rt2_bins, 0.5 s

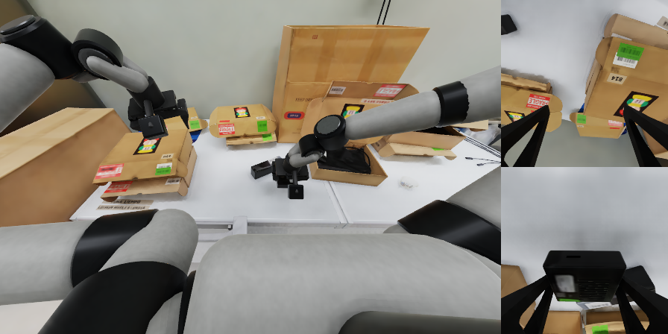R 402 -74 73, 23 -1 -97, 1 100 0, 71. L 430 293 271, 27 1 -96, -33 94 -8, 89. Base. Camera 63 60 488, 70 0 -72, 0 -100 0

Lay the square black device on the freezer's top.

0 124 129 85 128 131 129 72 128 128 128 128 128 128 3 128 128 128
